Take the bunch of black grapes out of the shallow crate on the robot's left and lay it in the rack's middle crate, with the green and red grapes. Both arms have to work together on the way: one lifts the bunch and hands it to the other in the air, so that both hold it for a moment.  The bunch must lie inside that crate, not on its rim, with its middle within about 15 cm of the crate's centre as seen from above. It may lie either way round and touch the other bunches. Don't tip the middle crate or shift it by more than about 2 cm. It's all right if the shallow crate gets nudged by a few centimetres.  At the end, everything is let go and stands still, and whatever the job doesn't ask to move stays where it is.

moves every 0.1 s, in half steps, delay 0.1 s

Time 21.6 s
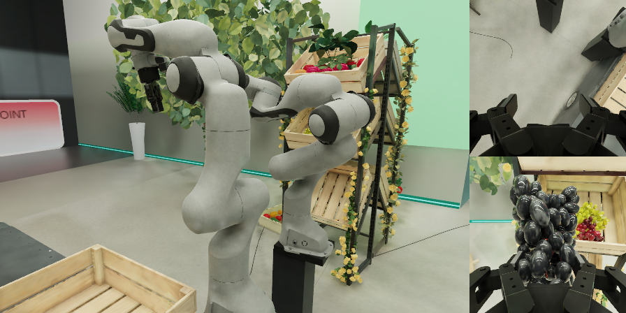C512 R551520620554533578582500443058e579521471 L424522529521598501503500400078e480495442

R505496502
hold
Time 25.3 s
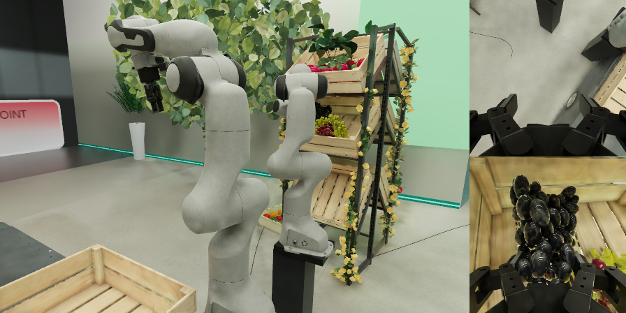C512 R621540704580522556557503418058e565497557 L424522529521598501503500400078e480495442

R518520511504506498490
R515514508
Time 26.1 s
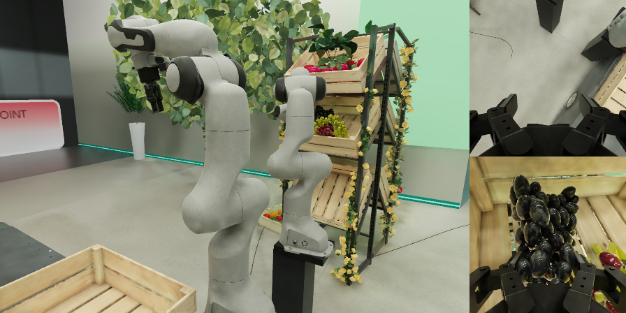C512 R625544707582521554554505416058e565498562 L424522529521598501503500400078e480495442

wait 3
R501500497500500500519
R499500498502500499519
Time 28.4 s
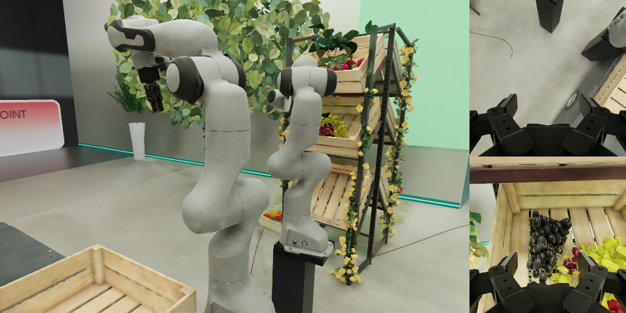C512 R596525678569527567569501428076e565493521 L424522529521598501503500400078e480495442

R412478400494498505500
R416480405494500505500
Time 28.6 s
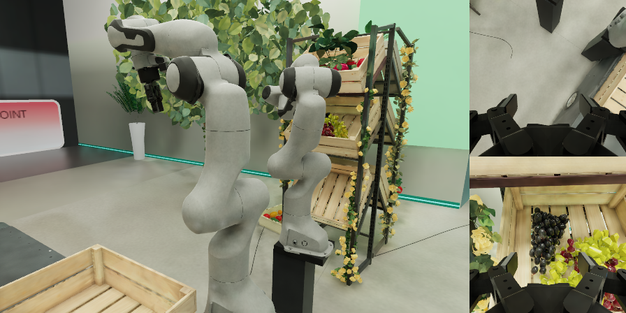C512 R588523670568529567570501429076e565495513 L424522529521598501503500400078e480495442

R430484420494500505500
R436486428495500504500
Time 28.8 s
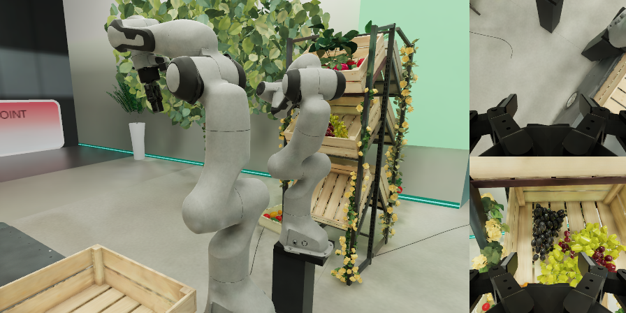C512 R581521661568532567570500429076e566497505 L424522529521598501503500400078e480495442

R459492455
R479496474
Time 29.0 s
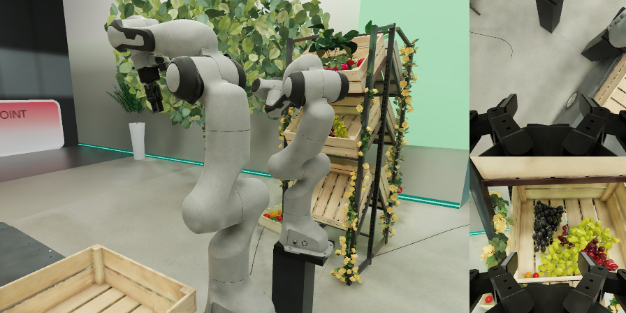C512 R576520656567533567570501429076e567498501 L424522529521598501503500400078e480495442

R496502495e509500500
Re509498505
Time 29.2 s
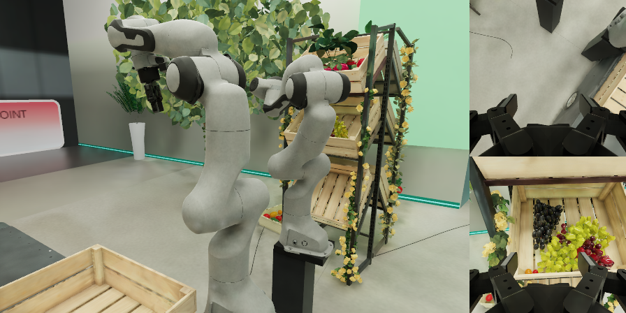C512 R575520655567533566570501429076e568499499 L424522529521598501503500400078e480495442

hold
hold
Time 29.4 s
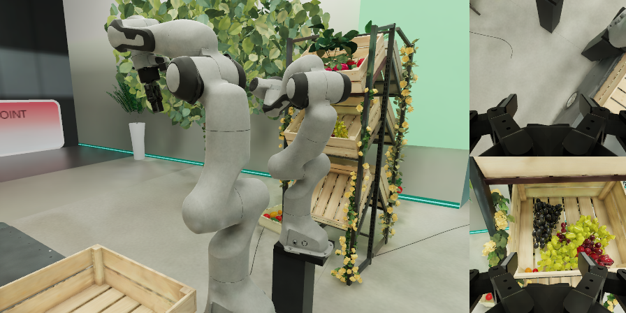C512 R575520655567533566570501429076e568499499 L424522529521598501503500400078e480495442

hold
hold
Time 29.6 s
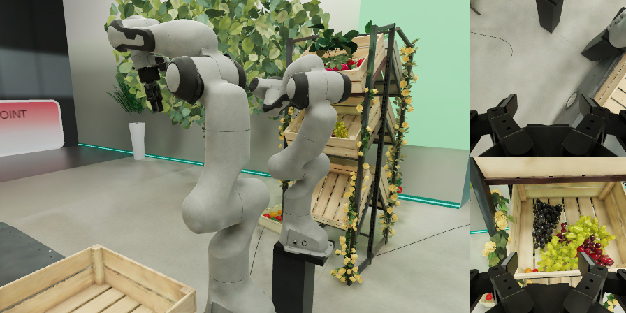C512 R575520655567533566570501429076e568499500 L424522529521598501503500400078e480495442

hold
hold
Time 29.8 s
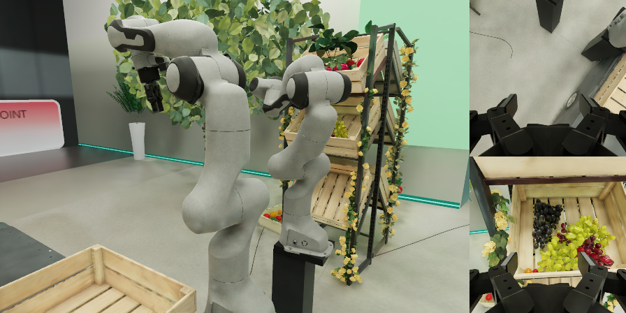C512 R575520655567533566570501429076e568499500 L424522529521598501503500400078e480495442

hold
hold
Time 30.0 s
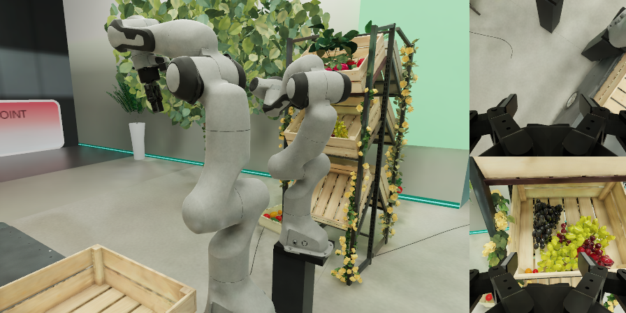C512 R575520655567533566570501429076e568499500 L424522529521598501503500400078e480495442

hold
hold
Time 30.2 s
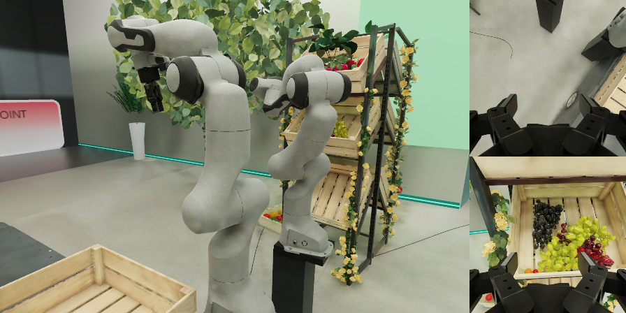C512 R575520655567533566570501429076e568499500 L424522529521598501503500400078e480495442

hold
hold
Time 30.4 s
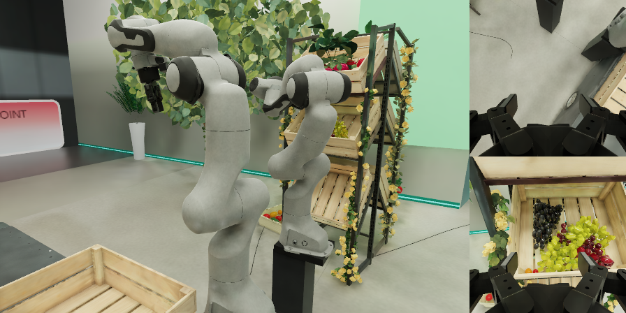C512 R575520655567533566570501429076e568499500 L424522529521598501503500400078e480495442

hold
hold
